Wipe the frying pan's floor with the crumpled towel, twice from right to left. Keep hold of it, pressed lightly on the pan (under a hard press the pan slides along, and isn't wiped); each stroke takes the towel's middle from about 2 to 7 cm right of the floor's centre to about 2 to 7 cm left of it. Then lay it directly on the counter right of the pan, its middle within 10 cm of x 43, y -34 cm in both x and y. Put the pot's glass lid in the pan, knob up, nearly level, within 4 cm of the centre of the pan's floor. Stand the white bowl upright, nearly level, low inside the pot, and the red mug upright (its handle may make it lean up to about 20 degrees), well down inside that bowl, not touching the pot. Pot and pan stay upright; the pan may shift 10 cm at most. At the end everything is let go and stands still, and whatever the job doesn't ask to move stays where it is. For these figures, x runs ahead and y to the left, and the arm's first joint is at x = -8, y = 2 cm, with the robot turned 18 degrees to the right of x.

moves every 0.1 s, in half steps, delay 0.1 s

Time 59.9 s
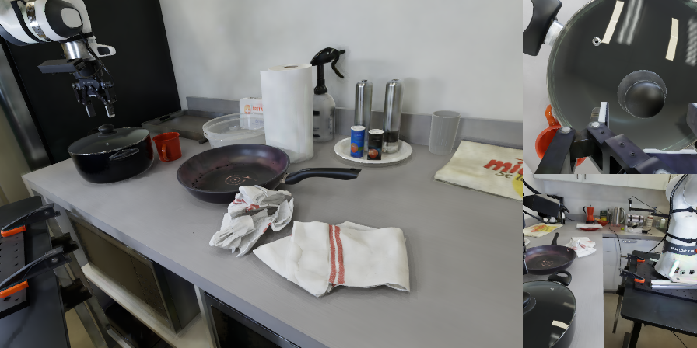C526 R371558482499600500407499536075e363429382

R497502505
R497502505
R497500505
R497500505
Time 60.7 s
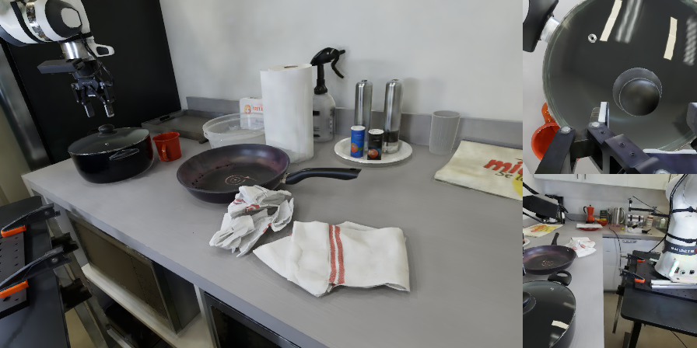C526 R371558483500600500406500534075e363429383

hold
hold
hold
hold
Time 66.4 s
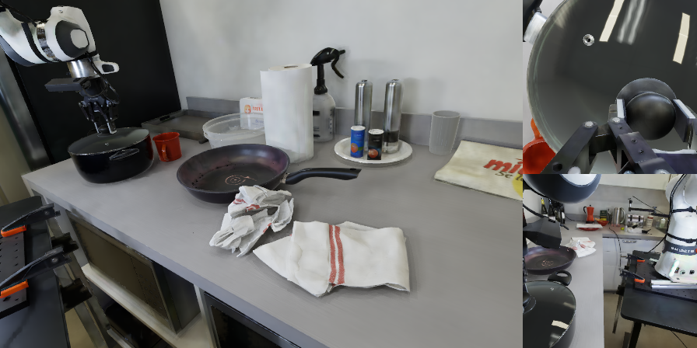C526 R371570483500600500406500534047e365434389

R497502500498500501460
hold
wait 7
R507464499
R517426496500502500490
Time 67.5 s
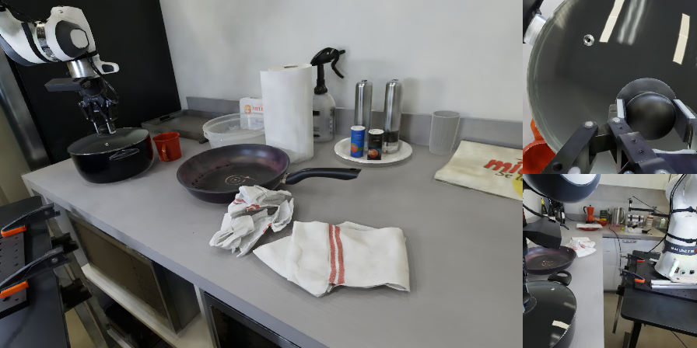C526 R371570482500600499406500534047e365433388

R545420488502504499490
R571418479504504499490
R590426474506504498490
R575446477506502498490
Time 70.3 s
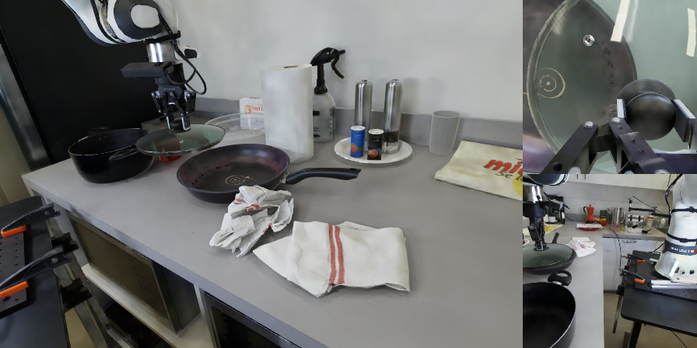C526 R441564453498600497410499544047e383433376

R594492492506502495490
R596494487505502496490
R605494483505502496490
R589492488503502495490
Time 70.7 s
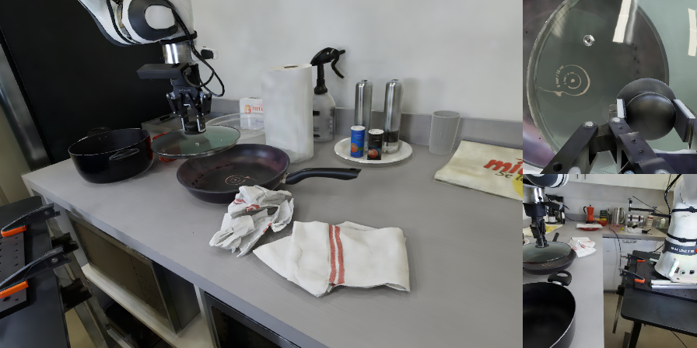C526 R452566449498600498411499545047e387435376

R593500487503504495490
R593510487503504495490
R601518484503504495490
R585514489503502495490
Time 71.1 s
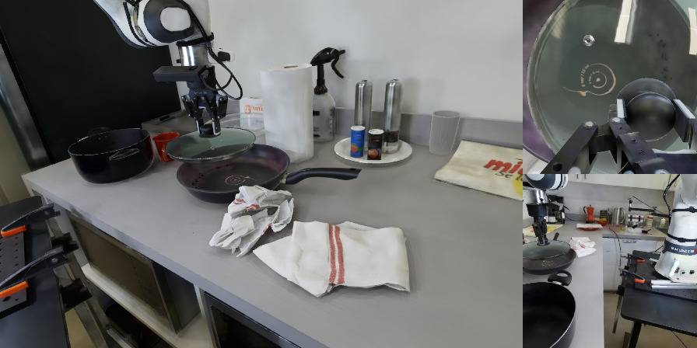C526 R462568445498600498412499547047e392438376

R579530492503502495490
R570546496503502495490
R567560499503504495490
R559548503505502493490
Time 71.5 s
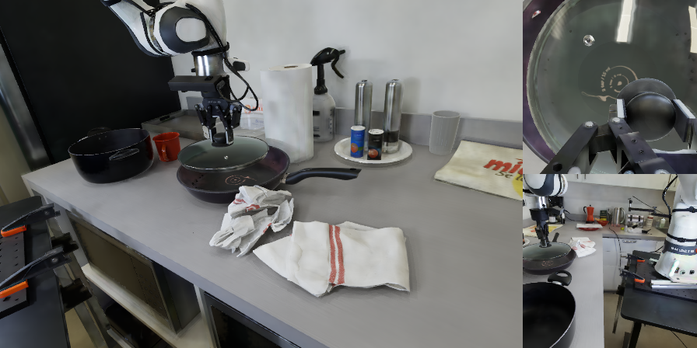C526 R469575442496600497413498549047e397444378

R550548507506502492490
R543544511507500489490
R537538513507500489490
R536532512507500489490
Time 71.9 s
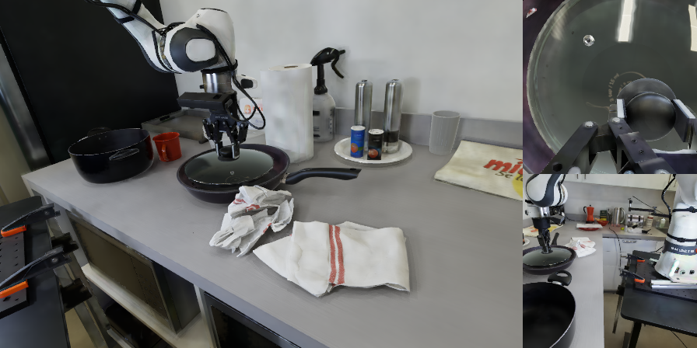C526 R471585441496600498413497550047e401449380

R535526510505500491490
R535516510505500491490
R533510509504500489490
R531506506505500488490
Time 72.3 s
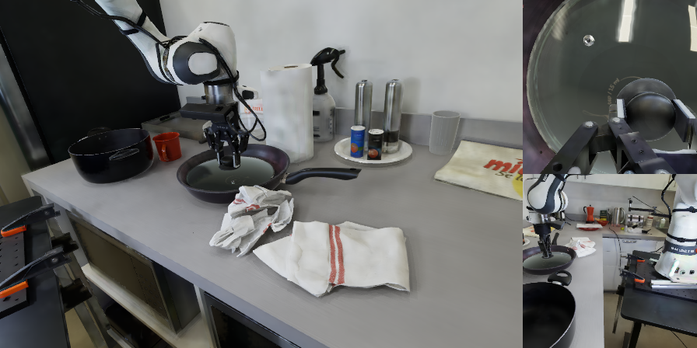C526 R470590441495600498413497550047e403452381

R529504504505500488490
R525504502504500489490
R521504501504500489490
R518502500505500491490
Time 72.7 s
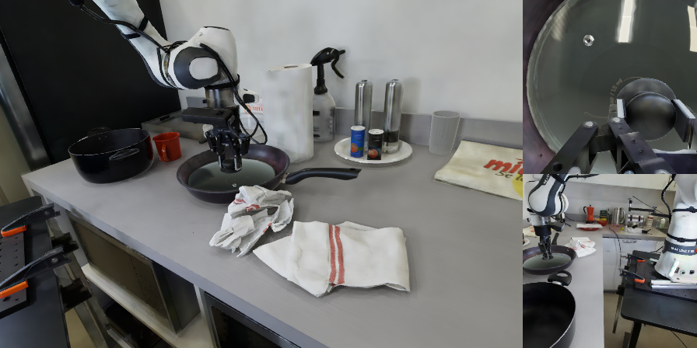C526 R471592441496600498414497550047e404453382

R518502500505498491490
R518500500504498492490
R517500499504498492490
R517500499504498492490
R517500499504498492490
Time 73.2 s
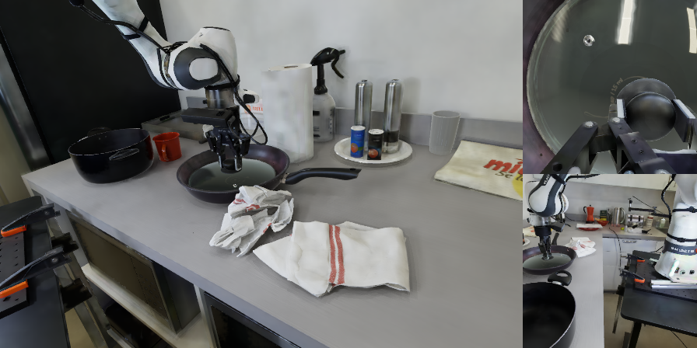C526 R471592441496600499413498550047e404453382

R516498500504500492490
R514498498502500493490
R512498498
R507498496
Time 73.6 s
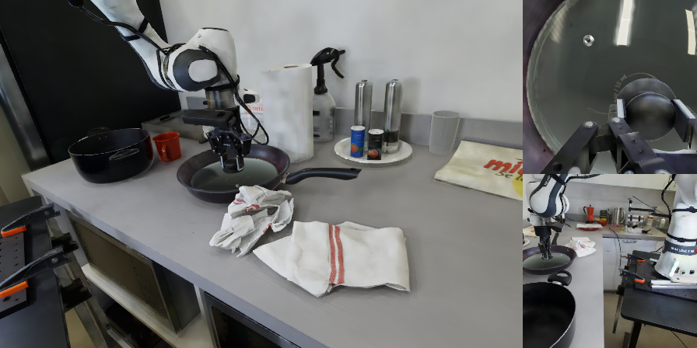C526 R473592442499600500413499550047e404453382

R503498497
hold
hold
hold
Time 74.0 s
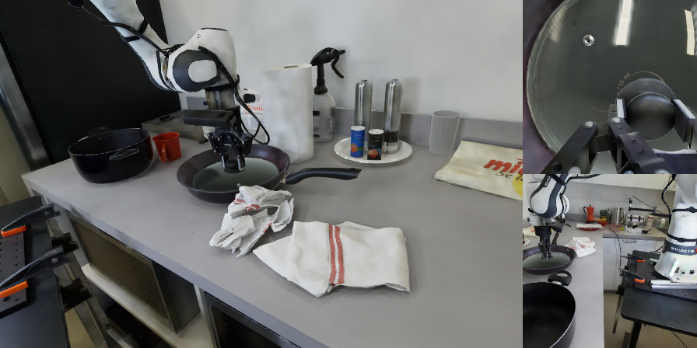C526 R474592442500600500413500550047e403453382

R500498497500500500524
R500498497500500500524
R500498497500500500524
R496498498498500501517
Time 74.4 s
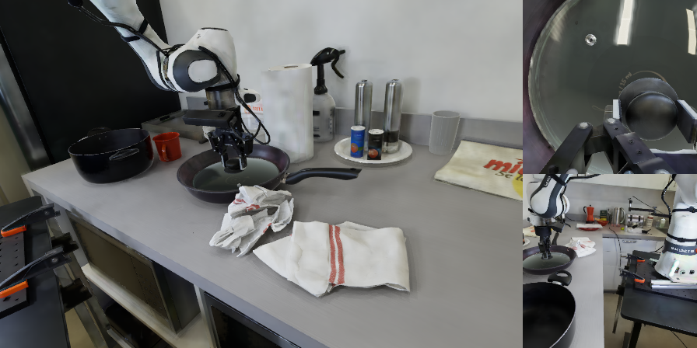C526 R475592441501600500413501550063e403453382

R491498502498500501507
R490498503
R490498503
R493498501
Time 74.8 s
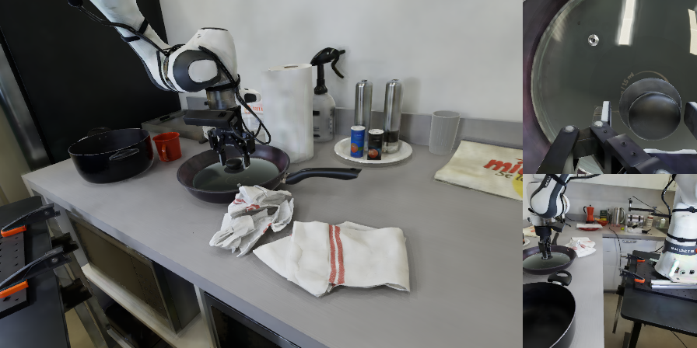C526 R474592441501600500413501549071e403453383

R494498499
R495498497
R495500497
R495500497
R497500497
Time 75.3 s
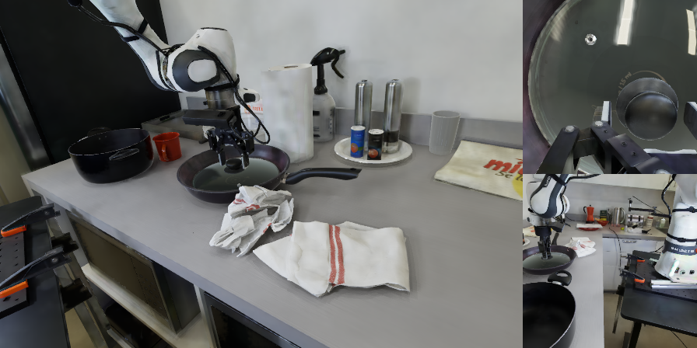C526 R474592441501600500413501549071e403453383

hold
hold
hold
hold
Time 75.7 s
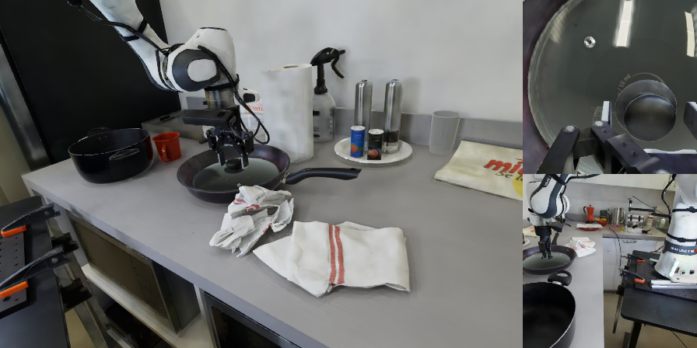C526 R473592441500600500413500549071e403453382

R498452501500498500500
R498404501501494502500
R476370518500480503500
R453354531501466504500
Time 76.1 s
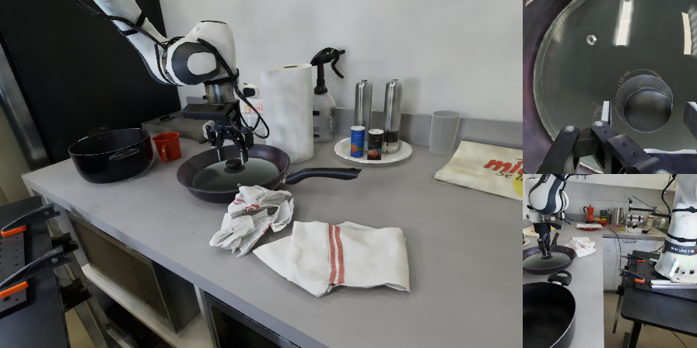C526 R473584442500600499413500549071e400449381

R431392542501460504500
R419436547500462503500
R418476545498464501500
R438500531498472501500
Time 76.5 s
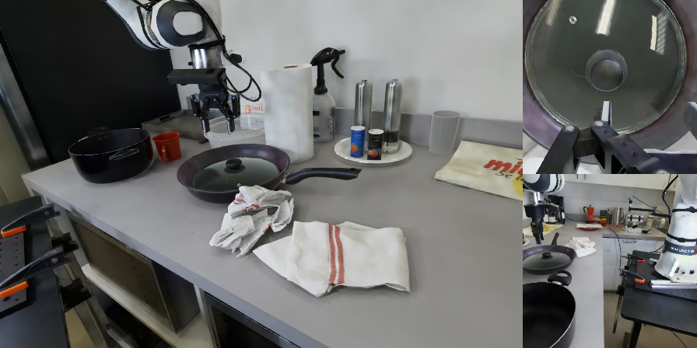C526 R462568450497600500406498535071e394441378

R442506533500472500494
R443504537500472500494
R438500547500472500500
R450498539500476497500
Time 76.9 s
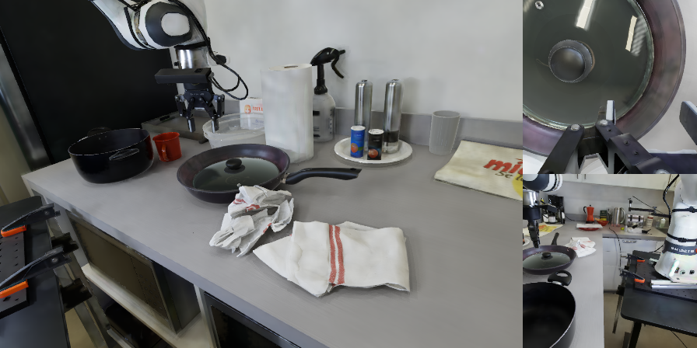C526 R452569456495600499403496525064e391439380

R446496542500474497500
R445496543500474497500
R437496550500472500500
R450498539500476500500
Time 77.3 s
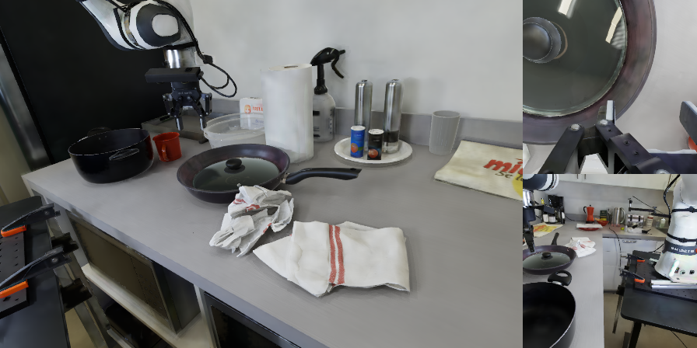C526 R442569463495600499401496515064e388439382

R448498541500474500500
R446498545500474500500
R439498551500470500500
R451498544502474499500
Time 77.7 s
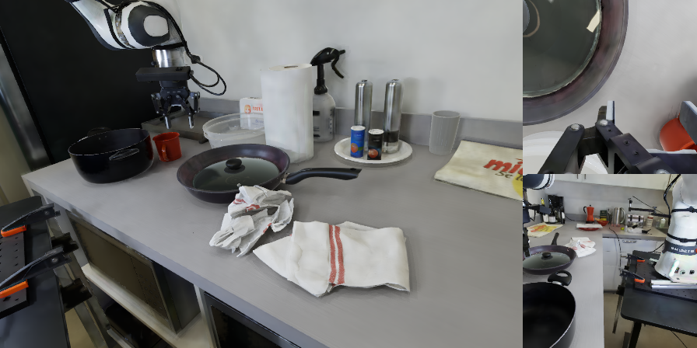C526 R432568469494600498400494506064e386439384

R450498547502474499496
R449498551500474500500
R442500556500472500500
R456500550500476500500
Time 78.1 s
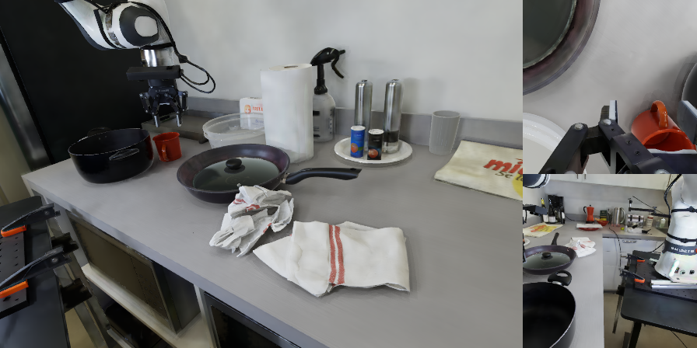C526 R421568475494600497400493496060e383439386

R454502557502476499500
R452504561500474500500
R445506569501472502500
R458508561501476502500
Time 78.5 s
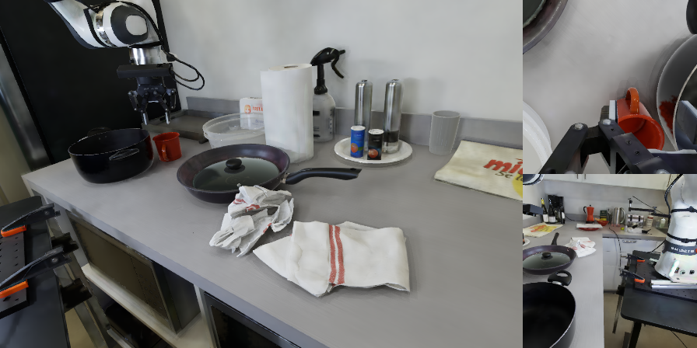C526 R411566481494600496401493487060e381439388

R456510566501474502500
R454512567501474502500
R445512575501472502500
R457512567501476502500
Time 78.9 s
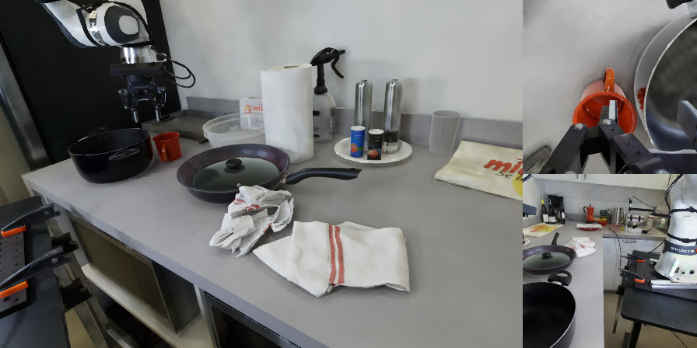C526 R401566488493600496403492478060e379440391

R454512570501474502495
R452514571501474502495
R445514577501472502500
R455514568501476502500
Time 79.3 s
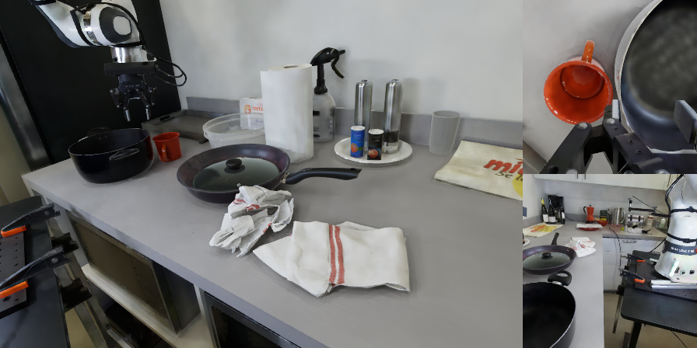C526 R392565495493600495406491468055e377443395

R452514571501476502500
R451514572501474502500
R443514579501472502500
R454514570501476502500
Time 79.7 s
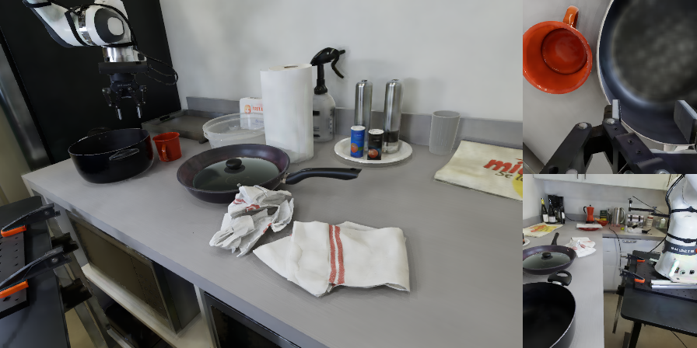C526 R382565501493600494409491459055e375446399

R451514572503476503500
R449516574503474503500
R443516579503472503500
R455516571501476502500
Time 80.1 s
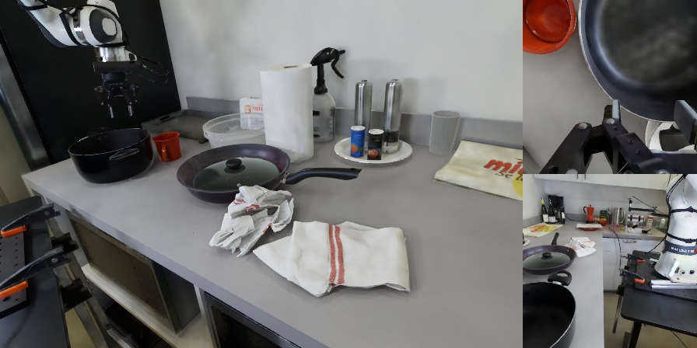C526 R372564508492599493414490450055e372450403

R449516574501476502495
R446516576503476503495
R442516580501474504500
R454518572503478503500
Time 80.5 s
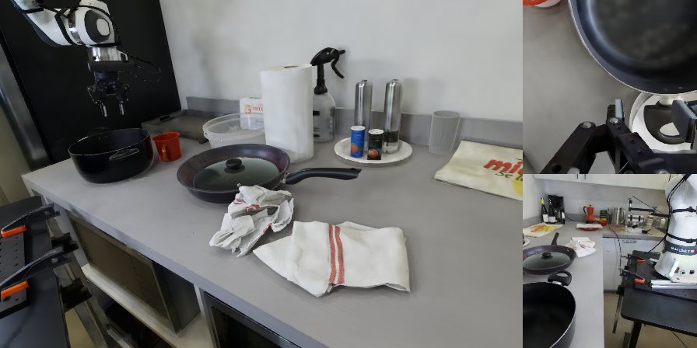C526 R363564515492599492419489443050e369455408

R458520569503480503500
R467522564503480503500
R473520559503482503500
R478520555501484502500
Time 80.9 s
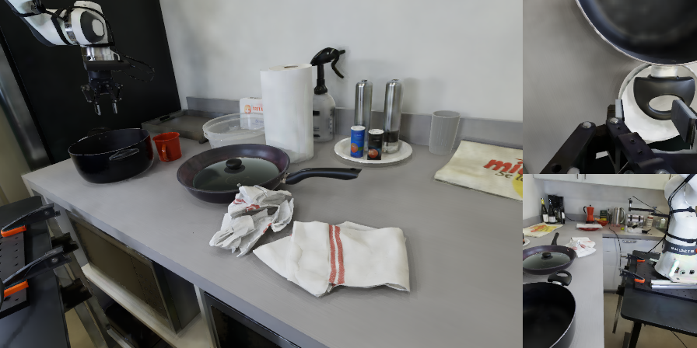C526 R355564521492599491424488437050e366461412

R481520549501486502500
R486520546503488500500
R491520542504488502500
R492520538504488502500
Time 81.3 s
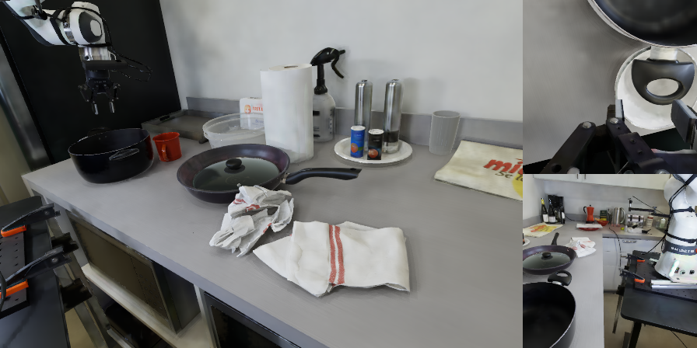C526 R351564524492599491426487434050e363465415

R494520536501488502500
R493518535501490502500
R494520534503490500500
R499520530503492500500
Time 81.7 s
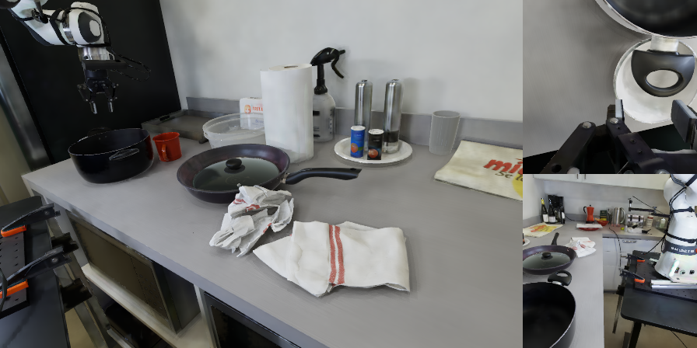C526 R349563526491599490428487432050e362467416

R503520526503492500500
R508520522503494500500
R508520522503494500500
R509520521503494500500
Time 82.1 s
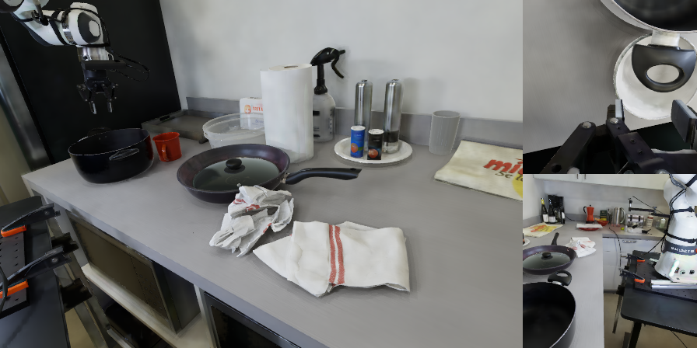C526 R349564527492599490428487432050e362469417

R507516520503494500500
R504510517
R502500514
R501494507
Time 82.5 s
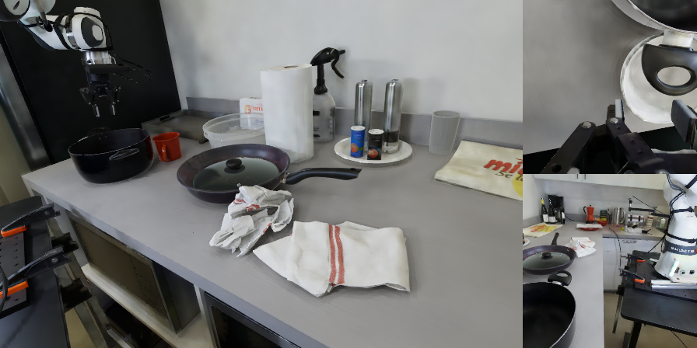C526 R350567529492599490430487430050e361472418

R500490503
R500492500
R500496497
R501500494
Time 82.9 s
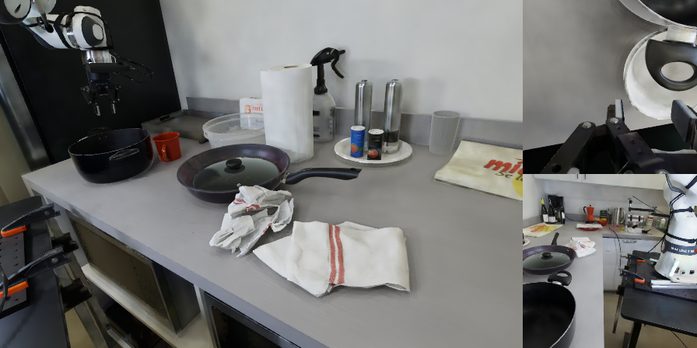C526 R349566530491599491430488429050e361473419

R501500494
R501500494
R501500494
R501500494
R501500494
R501500494
R502500496
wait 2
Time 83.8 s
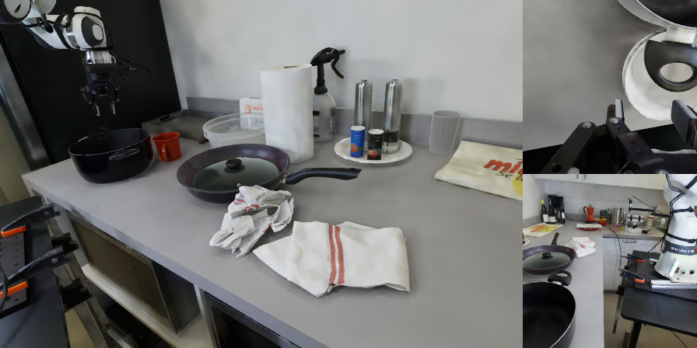C526 R349567529491599491430487429050e361473419

R502496499
R502496499
R502496499
hold
hold
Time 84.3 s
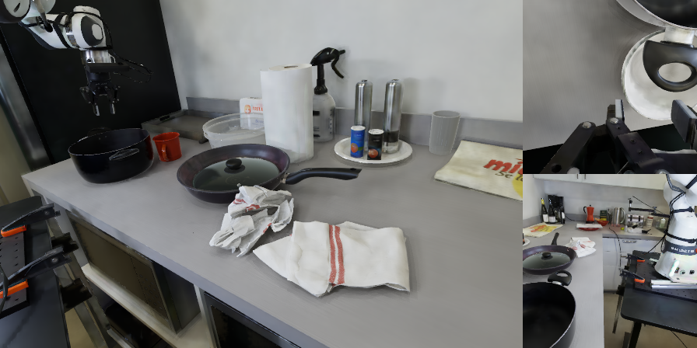C526 R349566529492599491430487429050e361473419

hold
hold
hold
hold
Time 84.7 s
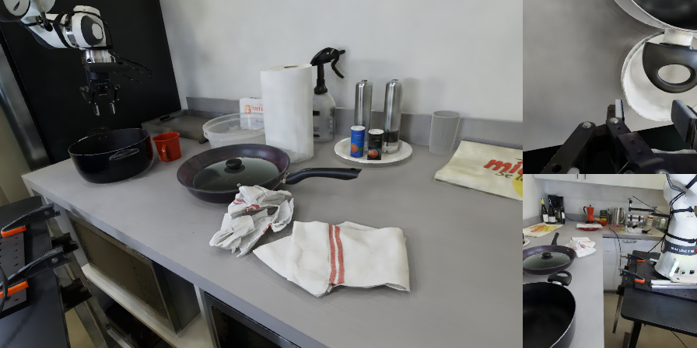C526 R350566529492599490430487429050e361473419

hold
R483522517499502498495
R466544528497502497495
R460552533
R463570534496502495500
R475582529496504495500
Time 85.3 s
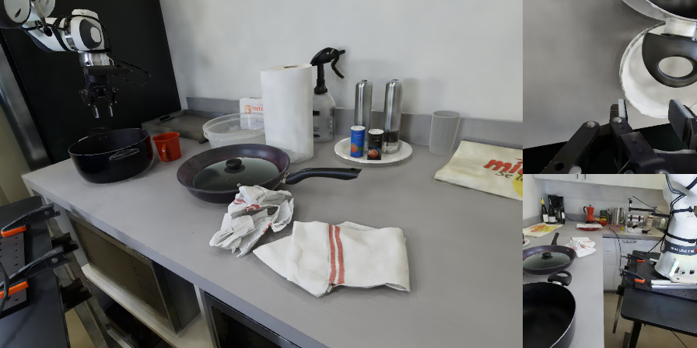C526 R345570531492599490431488429045e359478420

R489586525497504497500
R500582518
R504568515
R505554512
